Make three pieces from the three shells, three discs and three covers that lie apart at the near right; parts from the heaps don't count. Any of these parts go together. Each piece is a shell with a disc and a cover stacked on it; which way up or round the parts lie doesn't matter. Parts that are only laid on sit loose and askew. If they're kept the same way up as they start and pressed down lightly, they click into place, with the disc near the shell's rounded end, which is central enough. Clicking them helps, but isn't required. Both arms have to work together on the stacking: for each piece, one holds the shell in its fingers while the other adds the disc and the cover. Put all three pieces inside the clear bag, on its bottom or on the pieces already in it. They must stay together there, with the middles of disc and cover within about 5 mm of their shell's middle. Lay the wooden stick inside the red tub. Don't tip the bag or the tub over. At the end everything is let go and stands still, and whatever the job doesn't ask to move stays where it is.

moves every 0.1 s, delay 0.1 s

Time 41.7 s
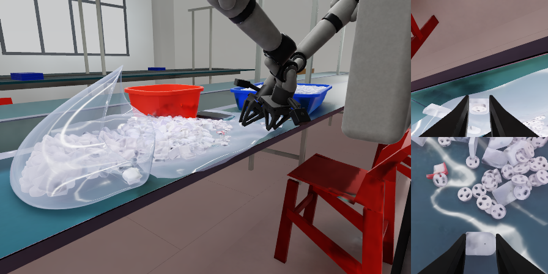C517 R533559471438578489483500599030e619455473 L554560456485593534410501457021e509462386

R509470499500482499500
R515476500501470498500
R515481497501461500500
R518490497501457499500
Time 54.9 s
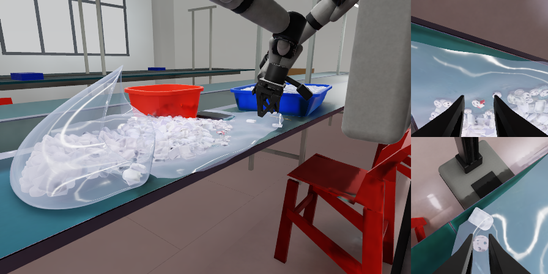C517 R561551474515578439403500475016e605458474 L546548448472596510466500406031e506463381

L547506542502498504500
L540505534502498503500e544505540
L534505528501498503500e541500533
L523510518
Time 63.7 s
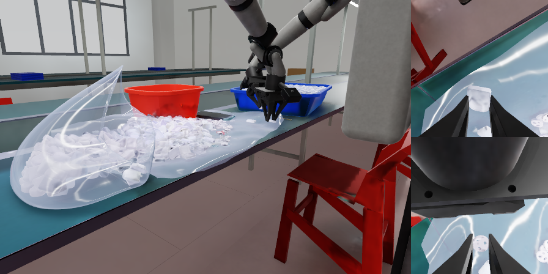C517 R551547474515578439403499475016e600458474 L554556463498600508405500470021e517457397

L500507500
L501504500500500500490
L503501500
L503501500500500500504
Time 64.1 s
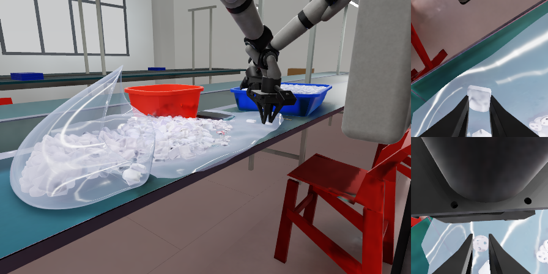C517 R551547474515578439403499475016e600458474 L552557463498600509405500469021e517458397

L502501500
L502501499500501500490
hold
L501500500500500500504
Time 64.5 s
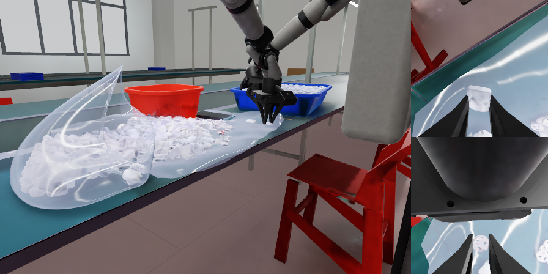C517 R551547474515578439403499475016e600458474 L553558463498600509405500470021e517458397

hold
L501500500500500500490
L501502500
L500505500500500500504
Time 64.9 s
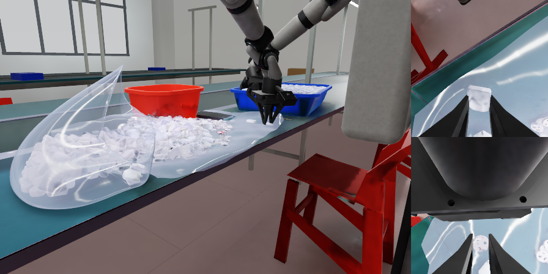C517 R551547474515578439403499475016e600458474 L553558463498600509405500470021e517458397

L500506500
L498506500500500500490
L499504501500500500514
L499502501500500500513
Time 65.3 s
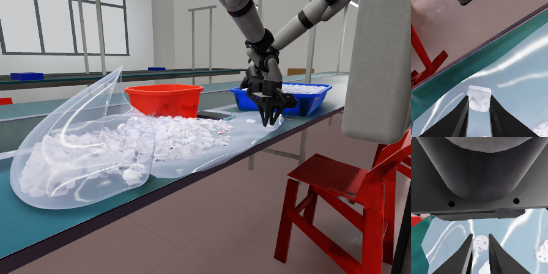C517 R551547474515578439403499475016e600458474 L553560463498600509405500470022e518459398

L499501500500500500510
L499500500
L499493500501500500500
L499486499503500501500
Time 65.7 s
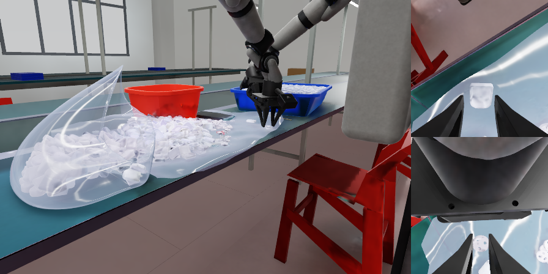C517 R551547474515578439403499475016e600458474 L554560463498600509405501470032e517459397

R501498492500499500500 L501484492513501504500
R503496484500498500500 L498487486522500507500
R503500481500497500500 L496499481518501507500
R505507487501498499500e500496499 L493505489513500504500
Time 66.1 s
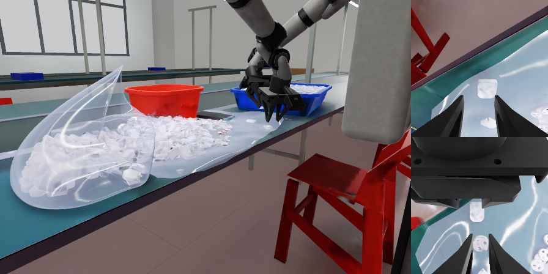C517 R550546469516578440404498472016e600456474 L556556458492595530404501473032e512455391

R505513494 L494507499507499502500
R503514497 L500509499
R498509498 L501507500
R500504498 L499503501
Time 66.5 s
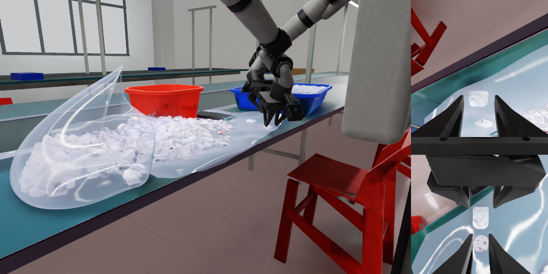C517 R552550468518579441404501472016e600456474 L554559457490593535404500472032e510456389

L500499502
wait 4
L500501502
L500502503
L501503502
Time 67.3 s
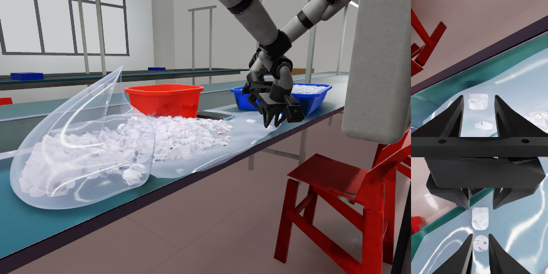C517 R552551467518579441404500472016e600457473 L554559458490593536404500472032e510457389

L501504500
L501504500
L500503500
L500503499500500500481
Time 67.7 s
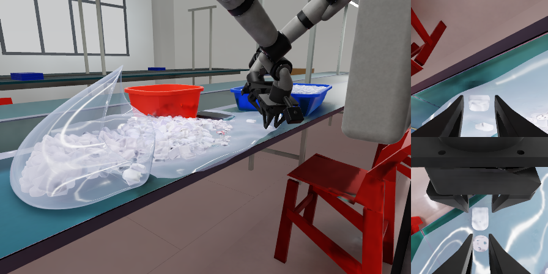C517 R552551467518579441404500472016e600457473 L554560459490593536404501471032e511458389

L500502499500500500481
L500502498500500500489
L500501498500500500493
L500501498499500500493
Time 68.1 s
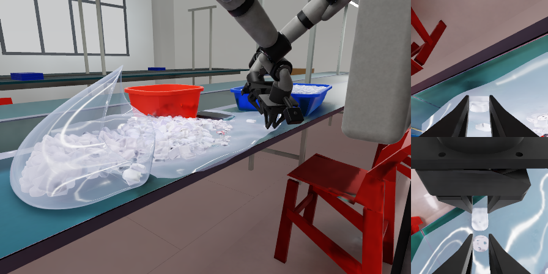C517 R552551467517579441404500472016e600457473 L554560459490593537404501471021e511458389

L500501498499500500493
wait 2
R502503495
R503506490
R505508485
R509511486
R507513493
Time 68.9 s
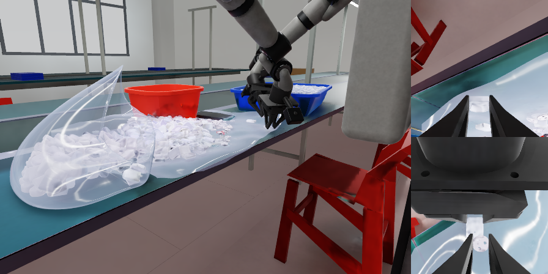C517 R551552463517579440404498471016e600457473 L554560459490593537404501471021e511458389

R505515498
R503514499
R500511500
R497504499500500500514
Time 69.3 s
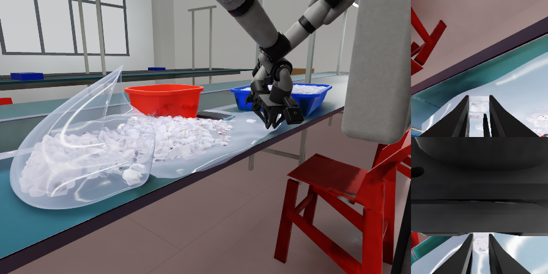C517 R554558462518579441404500472016e601460473 L554560459490593537404501471021e511458389

R499501499500500500510
R500497499500500500506
R500494499
R500493499500500500481
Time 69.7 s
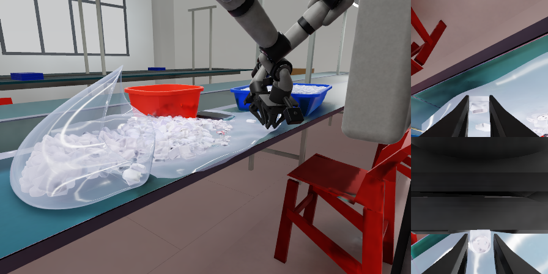C517 R553558462517579441404499472026e600460473 L554560459490593537404501471021e511458389

R502494500500500499481
R505498498500501499493
R505500495500500499506
R504504497500500499505
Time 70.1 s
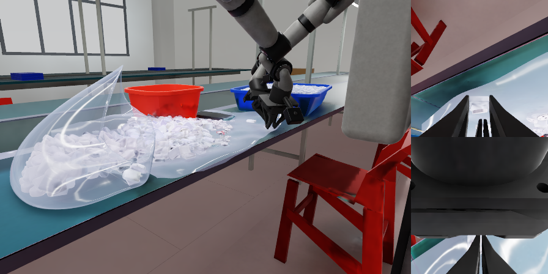C517 R553556460517578440404498471002e601459473 L554560459490593537404501471021e511458389

R502505500
R501507502
R501509504
R499508504
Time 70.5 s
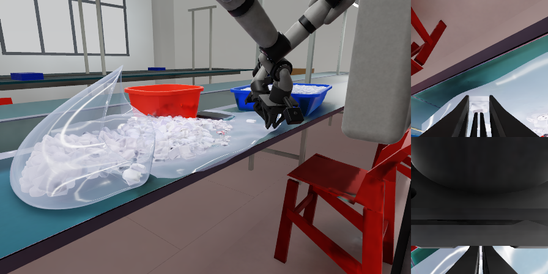C517 R554558461517578440404499472002e601459473 L554560459490593537404501471021e511458389

R498507502
R500507502
R500506501
R500496501
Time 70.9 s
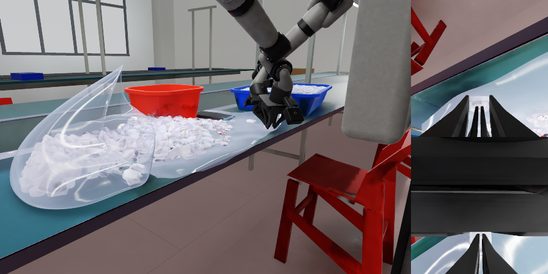C517 R553559462516578440404498472002e600461473 L554560459490593537404501471021e511458389

R500487501
R496480510501508499508
R493476520501516499508
R493483533501527498519
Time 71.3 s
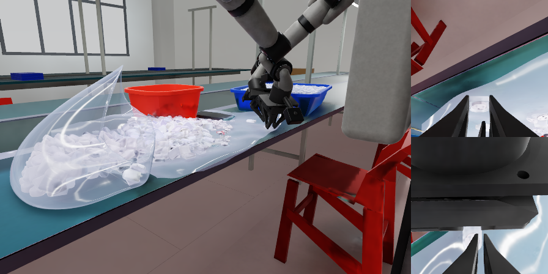C517 R550553464510578438402497481009e602458474 L554560459490593537404501471021e511458389

R492489537500533498515
R491493536500533498520
R490493533500530499512
R491495526500524499515
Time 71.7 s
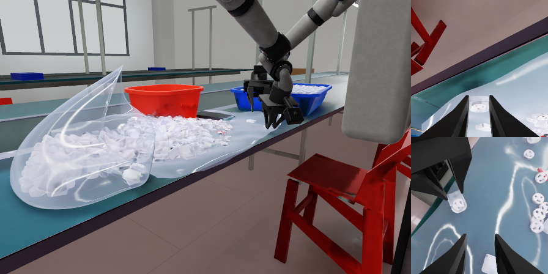C517 R546550477487578439402499520031e607454474 L554560459490593537404501471021e511458389

R492496522500520499509
R496505514500513500506e507504501
R498513508500508500500e503511501
R501518502499504499500
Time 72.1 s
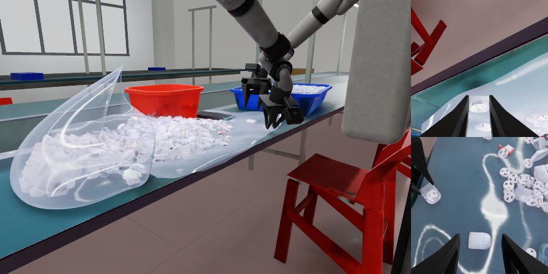C517 R542549485471578444410498544043e610454474 L554560459490593537404501471021e511458389

R504519499
R501511500
R498503499
R498499500
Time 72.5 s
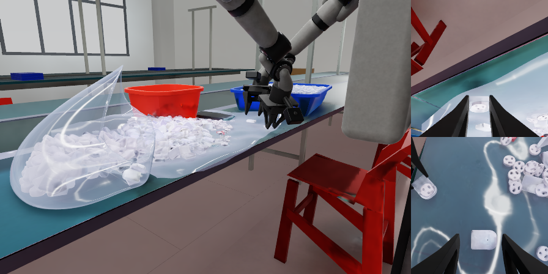C517 R544555484472578443411501545043e610457475 L554560459490593537404501471021e511458389

hold
hold
R498503501500501500500
R497507502500502500500
R497509501
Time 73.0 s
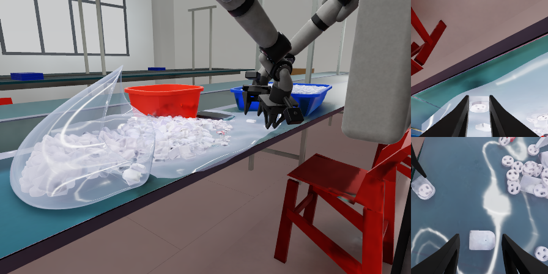C517 R543555485471578444411500546043e609458474 L554560459490593537404501471021e511458389

R500511498
R501510499
R500508500
R500507499
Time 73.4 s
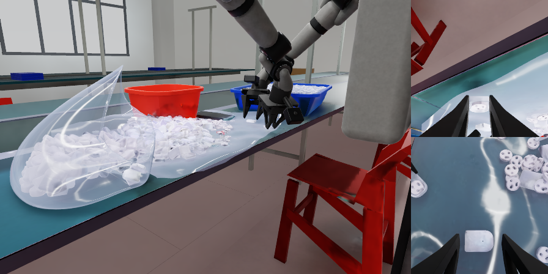C517 R543558485471578444412500547043e608460474 L554560459490593537404501471021e511458389

R500507498
R500505499500500500480
R500504500500500500480
R500502500500500500490
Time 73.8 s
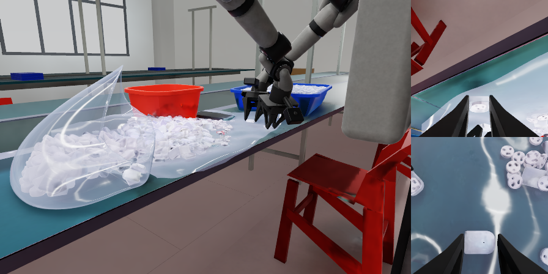C517 R543560485471578444412500547032e607462474 L554560459490593537404501471021e511458389

R500501499500500500495
R501493499500500499495
R501485499500500499494
R503471495500494500504
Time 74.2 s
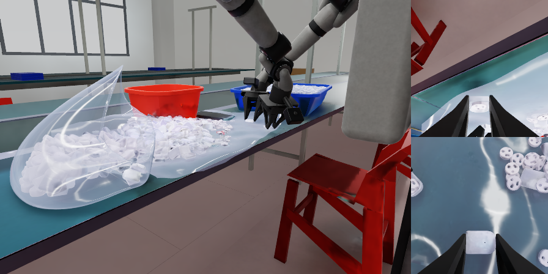C517 R542559484471578444411500546030e607461474 L554560459490593537404501471021e511458389

R508464494501489500500
R514470484501477499500
R516479475500467499500
R517489472500465499500
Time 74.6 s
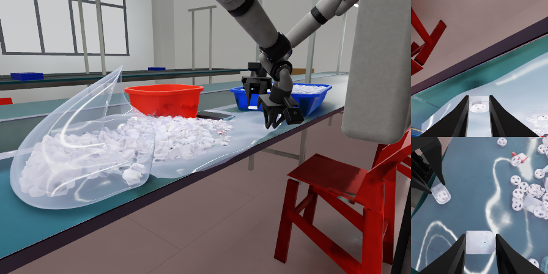C517 R545547480484578440403499525030e609453475 L554560459490593537404501471021e511458389

R512494471500467500500
R509496479501474500500
R506498484501478500500
R504506489500485500500e495510500
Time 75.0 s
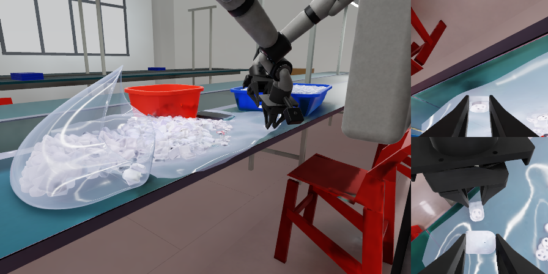C517 R551545470510578439401500483030e605454474 L554560459490593537404501471021e511458389

R502513491500491500500e495515500
R504517494499497499500
R504518495
R501510498
